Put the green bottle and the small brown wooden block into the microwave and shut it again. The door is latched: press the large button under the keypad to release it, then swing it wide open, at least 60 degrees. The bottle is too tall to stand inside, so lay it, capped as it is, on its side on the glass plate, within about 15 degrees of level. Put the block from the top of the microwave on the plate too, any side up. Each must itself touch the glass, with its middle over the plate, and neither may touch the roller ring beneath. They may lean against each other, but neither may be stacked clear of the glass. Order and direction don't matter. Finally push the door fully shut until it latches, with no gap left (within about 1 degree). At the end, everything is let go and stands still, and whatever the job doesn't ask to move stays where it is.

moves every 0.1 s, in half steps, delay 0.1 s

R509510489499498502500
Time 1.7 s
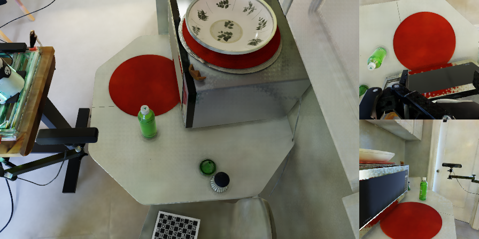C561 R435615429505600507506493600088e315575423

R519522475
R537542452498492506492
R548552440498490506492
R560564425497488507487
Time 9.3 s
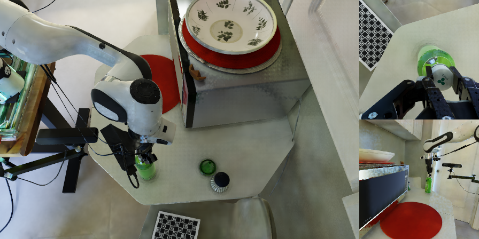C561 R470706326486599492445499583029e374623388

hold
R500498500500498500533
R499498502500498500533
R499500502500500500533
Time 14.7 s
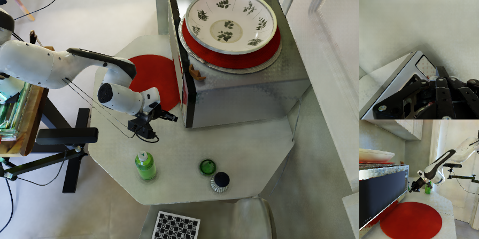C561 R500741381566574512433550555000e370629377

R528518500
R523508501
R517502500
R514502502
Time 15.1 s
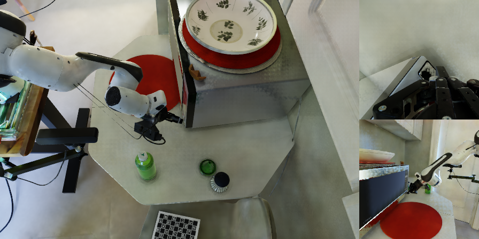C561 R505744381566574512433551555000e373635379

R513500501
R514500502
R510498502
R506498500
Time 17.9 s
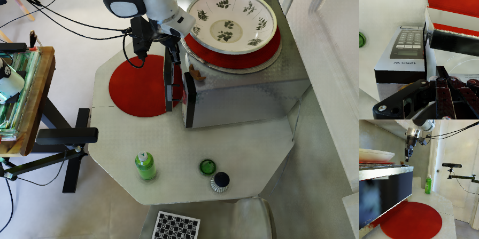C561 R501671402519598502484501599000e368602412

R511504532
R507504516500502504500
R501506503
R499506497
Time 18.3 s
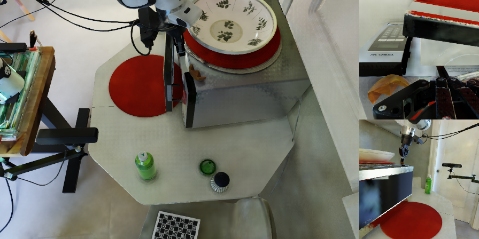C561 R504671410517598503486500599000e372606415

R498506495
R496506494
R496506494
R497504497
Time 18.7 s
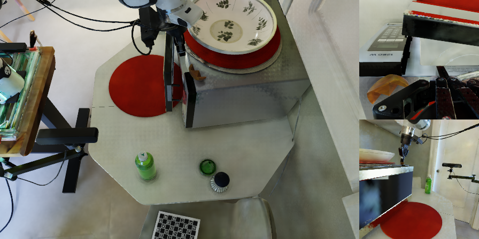C561 R504672410517599502486500599000e372607416

hold
hold
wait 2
R495518502
R492538503
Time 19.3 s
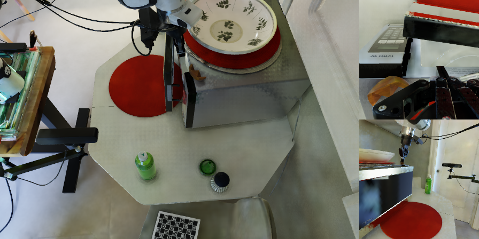C561 R503672409516599502486500599000e372607415

R494552504
R499550502
R486532498
R470520499
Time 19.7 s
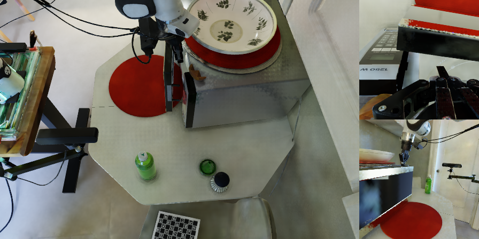C561 R502683410516599502486500599000e370604416

R455506499
R450500501
R442500505
R437502507502498501500
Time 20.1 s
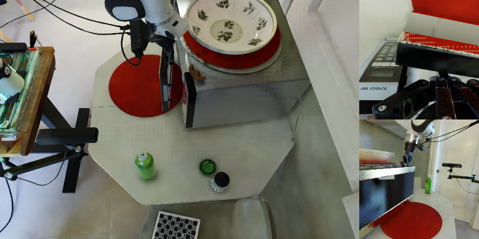C561 R493683410516599502486501599000e364597416

R413500519
R394500526501498503500
R379500537
R381500545501498503500
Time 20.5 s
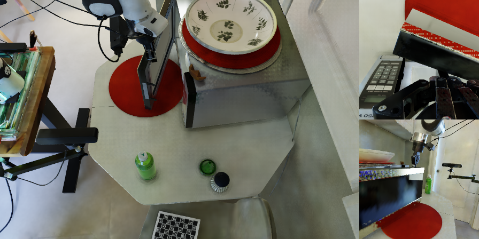C561 R475683414514599502484500599000e350587418

R387502551
R389502556499498502500
R396500566
R398500571501498503500
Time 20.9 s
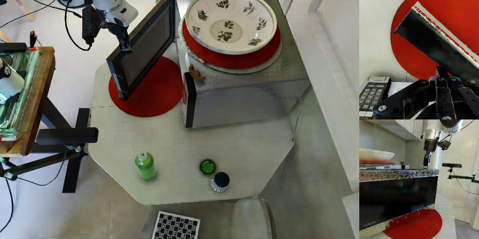C561 R451683425513599502482501598000e330578422

R406500578
R411500583501500503500
R420498591499498502500
R426500593
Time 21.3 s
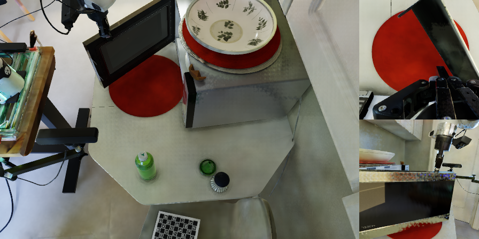C561 R432683441511599501480501598000e314575426

R435498590501500503500
R443498587500500504500
R457498580
R466498573501500503500
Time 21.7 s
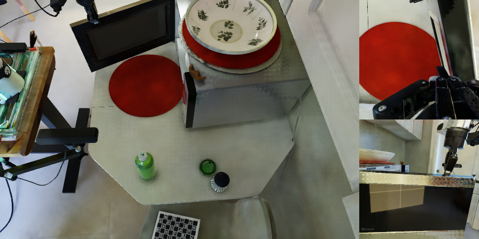C561 R418683460509600501479501598000e305575428

R475498563
R475498563501500503500
R483498553
R488498547501500503500
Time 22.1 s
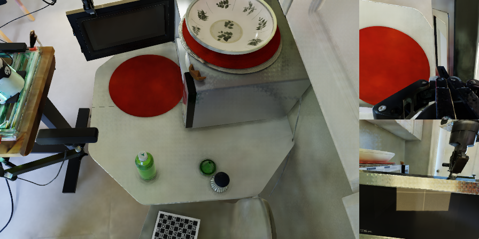C561 R413683473508600501478501598000e304575429

R492498540
R492498540
R497498524
R501500509
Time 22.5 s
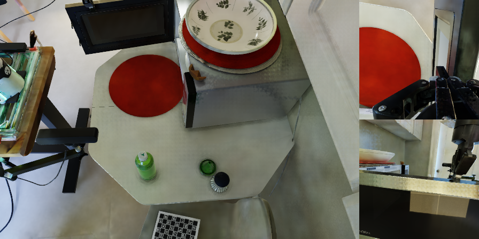C561 R410683480508600501478501597000e304575430

hold
hold
hold
hold
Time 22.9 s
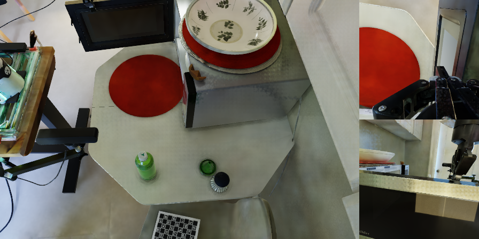C561 R411683481507600501478501598000e305575430

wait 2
R510478485
R519458469
R537436440500498500500
R544434427501498498500
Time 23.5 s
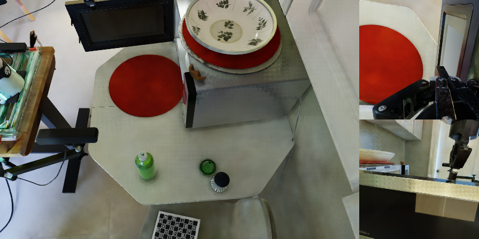C561 R414678476507600501478500597000e305575430

R564454411503496493514
R572472406504494489511
R576490401503494486517
R579492405504496484508
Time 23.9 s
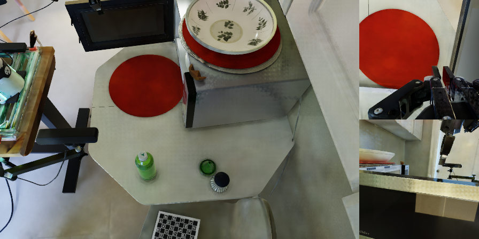C561 R427669458513599504475499597013e305575427

R581492407504496484516
R581492407504494484509
R581492407506494485517
R581492407506494485509
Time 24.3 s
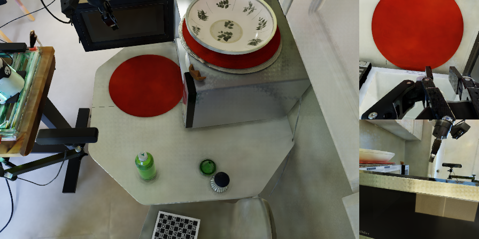C561 R444667438524597508472499596031e312575425

R579492407506494485517
R581490407506494485509
R582490408506494485516
R583490406506494485509
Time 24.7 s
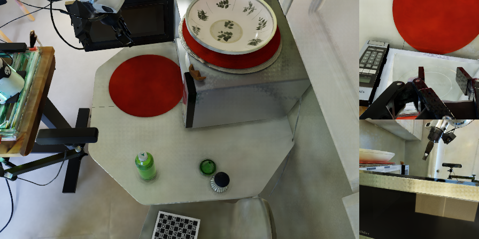C561 R460665418533593513468499595050e323576421

R582490408506494485516
R581490407504494484509
R582490408504494484517
R584490409507494483510
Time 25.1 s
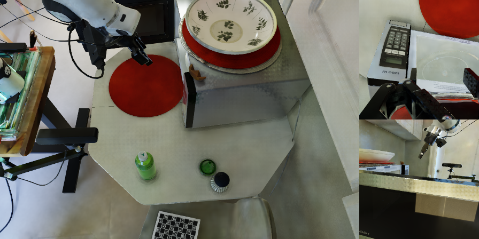C561 R477664398542589517464500593068e337580416

R595492420510486480519
R602492429511482478512
R607500481517472474510
R603508522518462471500
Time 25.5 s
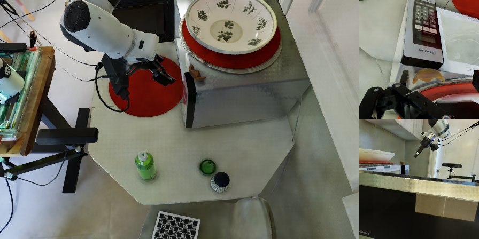C561 R496663382552581527454499589088e352590409

R583506546517464474500
R560504539514474482500
R533496531508484490500
R519496516505490493500
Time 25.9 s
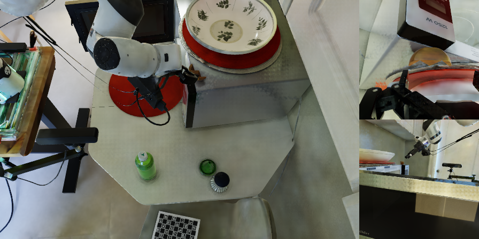C561 R511665390555569548435499576088e364601401

R507498503
hold
hold
hold
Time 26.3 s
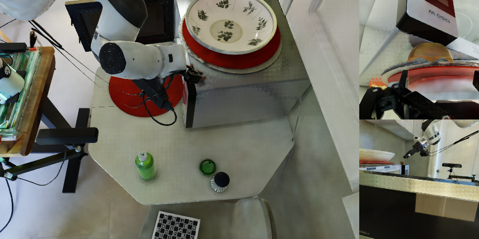C561 R512666391555567550433499574088e366603400

hold
hold
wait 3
R514512503
R528526505
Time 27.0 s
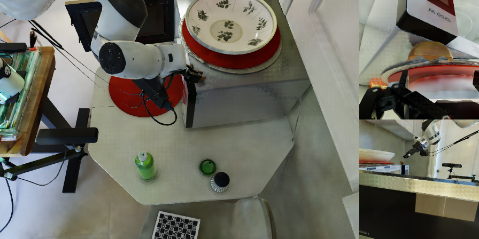C561 R512665391555567550433499574088e366604400

R536534508
R533532509
R523520512
R518516514
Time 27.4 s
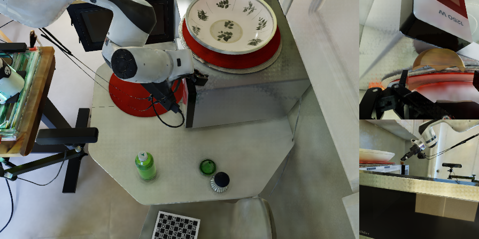C561 R518671393555566551433499574088e371610400

R516520513
R517520511
R511510504
R504504500
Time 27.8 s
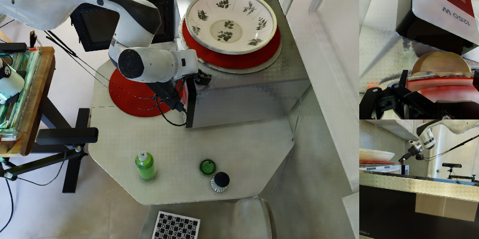C561 R521675396555567551433499574088e373612400

R501498498498500499460
R500500500500500500460
R500502500500500500460
R498502499500500500460
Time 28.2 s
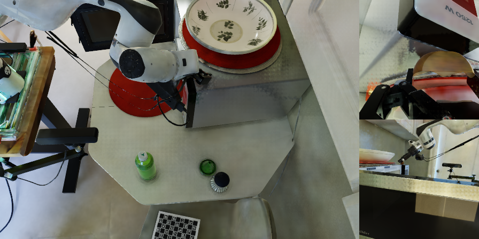C561 R522674396555566550433500574074e373613400

R498502499500500500460
R500502500500500500460
R500502500500500500460
hold
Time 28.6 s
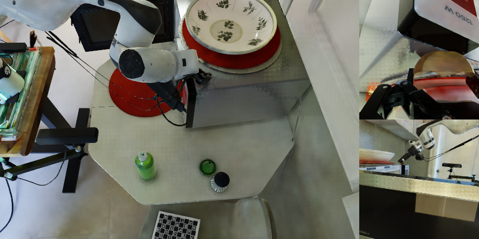C561 R521674396555566550433500574073e373612400

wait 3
R484486498
R469470496
R459458494
R463454496
R478478500
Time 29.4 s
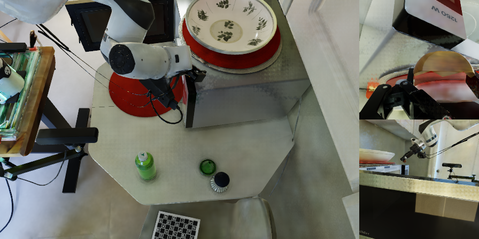C561 R516669395555567550433500574073e369607401

R493492501
R501496503
R504494500
R503492499
